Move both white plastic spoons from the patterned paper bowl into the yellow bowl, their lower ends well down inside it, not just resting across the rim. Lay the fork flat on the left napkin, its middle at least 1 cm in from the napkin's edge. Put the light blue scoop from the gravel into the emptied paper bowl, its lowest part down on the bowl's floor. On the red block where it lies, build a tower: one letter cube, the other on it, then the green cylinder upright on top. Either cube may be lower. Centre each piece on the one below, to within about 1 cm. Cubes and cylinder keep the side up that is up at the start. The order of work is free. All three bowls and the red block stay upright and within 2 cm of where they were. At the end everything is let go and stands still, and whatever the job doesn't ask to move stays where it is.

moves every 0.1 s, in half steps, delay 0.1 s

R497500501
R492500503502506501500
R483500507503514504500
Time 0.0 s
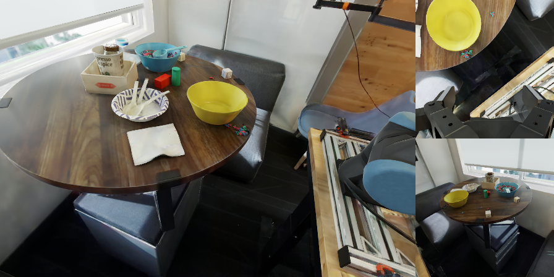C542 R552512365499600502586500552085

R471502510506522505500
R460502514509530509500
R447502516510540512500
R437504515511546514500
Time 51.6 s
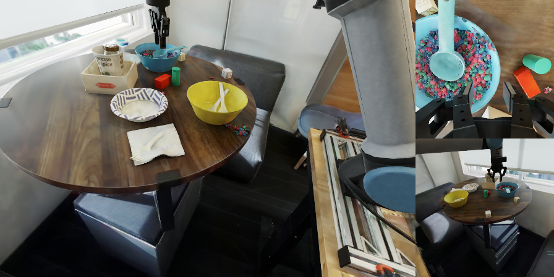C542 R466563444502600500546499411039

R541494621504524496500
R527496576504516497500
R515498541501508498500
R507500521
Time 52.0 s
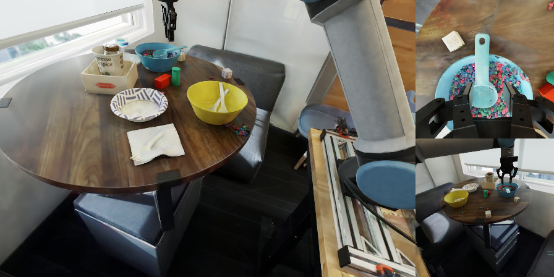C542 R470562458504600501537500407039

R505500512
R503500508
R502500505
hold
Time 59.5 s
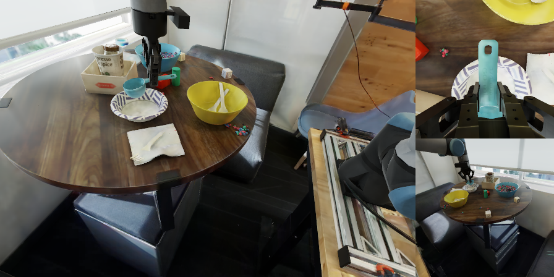C542 R470567377497600500535500407020

R502504487
R502504492
R501504494
hold
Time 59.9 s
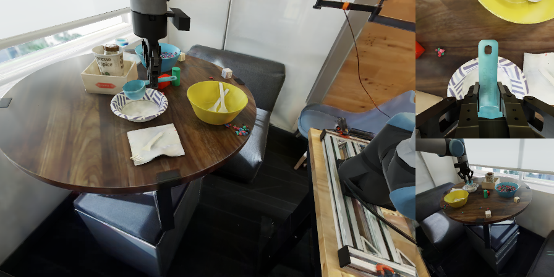C542 R470567375498600499536500407020

hold
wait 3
R499508502
R501516503
R501524503
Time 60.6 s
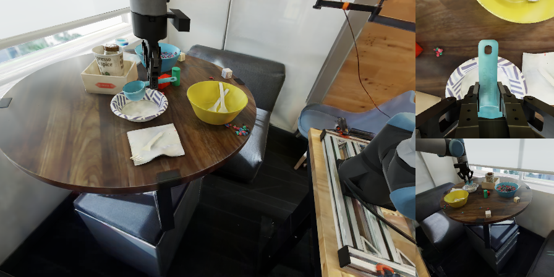C542 R470568374497600499536500407020

R501530503
R501536503
R501538503
R501540503
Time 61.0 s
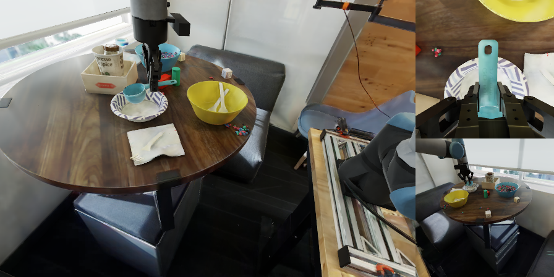C542 R470571374497600499536500407020

R501540503
R501540503
R501540503
R501534503
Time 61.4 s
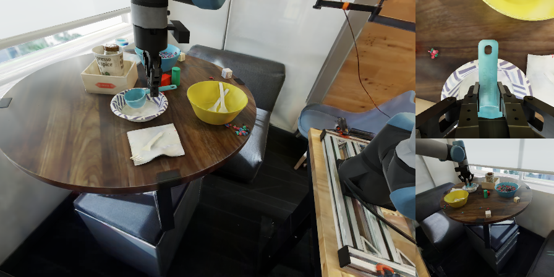C542 R470574374497600499536500407020

R501530503
R501524503
R501520503
R501516503
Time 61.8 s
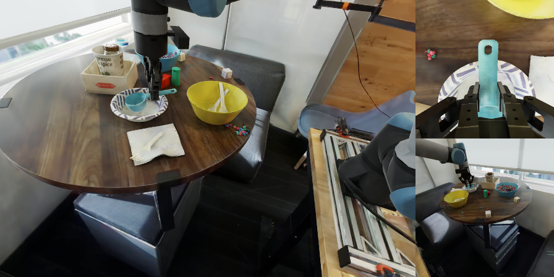C542 R470577375497600499536500407020

R501512503
R501510503500500500516
R501508503500500500516
R501508503500500500516
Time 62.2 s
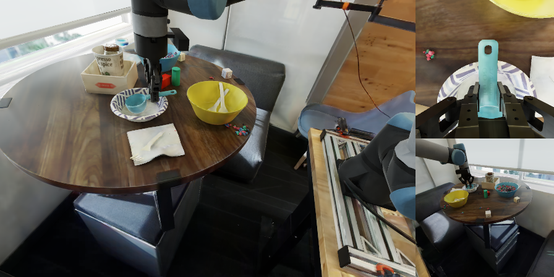C542 R470578375497600499536500407020

R501506503498500499516
R502504501498500499510
hold
hold
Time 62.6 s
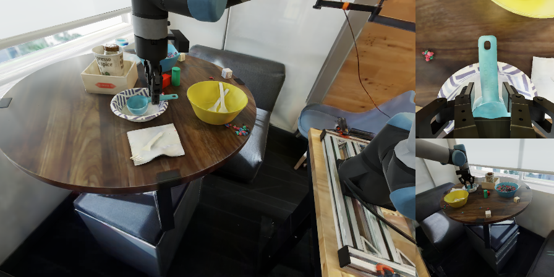C542 R470579375497600499536500407036

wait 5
R499486502
R499476502
R499454502502500501514
R501432503501500503514
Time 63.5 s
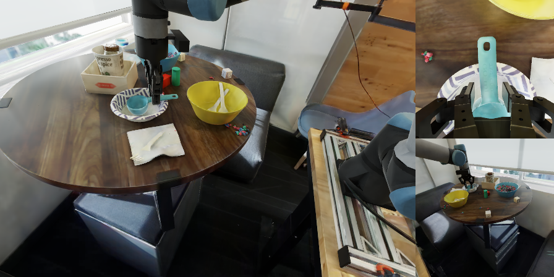C542 R470578375498600498536499407036

R501422507501500503514
R501420512501500503514
R501436512
R500456509
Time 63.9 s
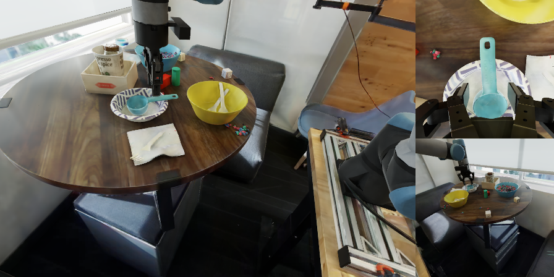C542 R470570375497600498536499407050

R500472504
R499482502
R499488502
R499490502
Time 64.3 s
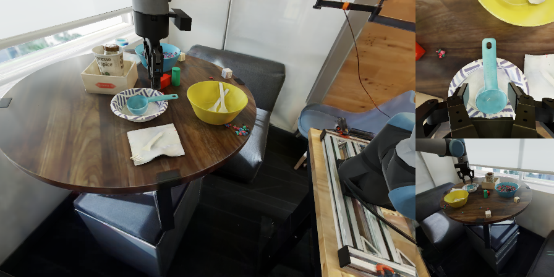C542 R470567376497600498536500407050

R499492502
R499494502
hold
hold
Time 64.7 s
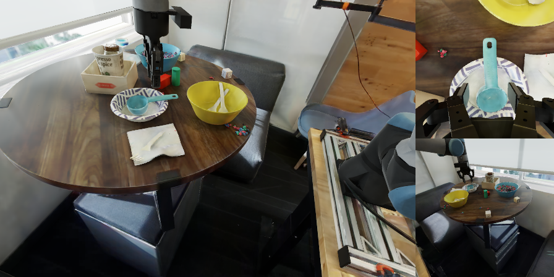C542 R470566376497600499536500407050

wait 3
R498502508
R490500533501494498500
R481498571501488498500
R472498620501480498500
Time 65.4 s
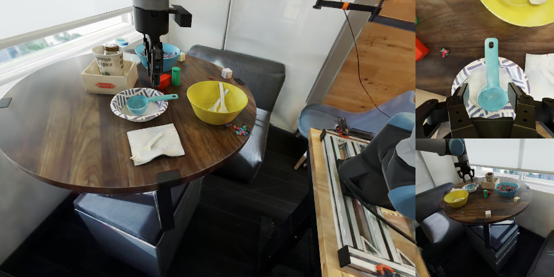C542 R470565378496600499537500407050

R467498671501472498500
R466500717502466496500
R473502757502460496500
R482504708502468496500
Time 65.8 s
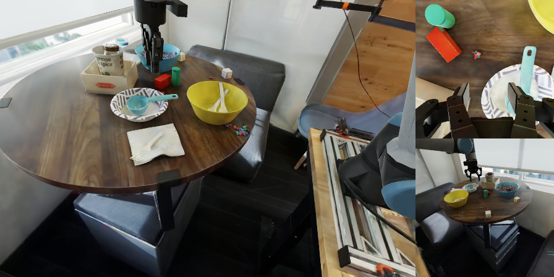C542 R465564399497600499548501412050

R495508727502464496500
R511512744502462496500
R526516772502458496500
R528516719502466496500
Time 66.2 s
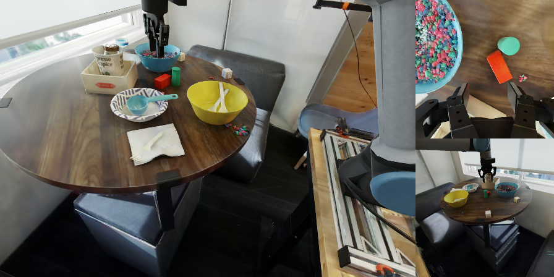C542 R465564427498600500561501420050

R540520725502466496500
R554522721500466496500
R565526724499464497500
R572526712499466497500
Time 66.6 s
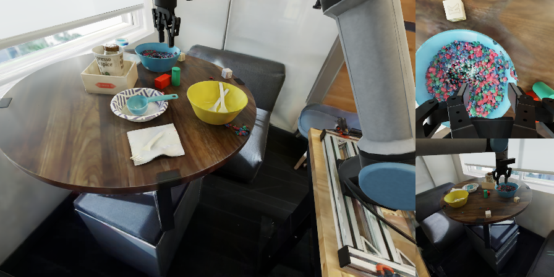C542 R469565455499600500572501430050

R569526681499470497500
R557522637499478497500
R539520588499486497500
R523516552499492497500
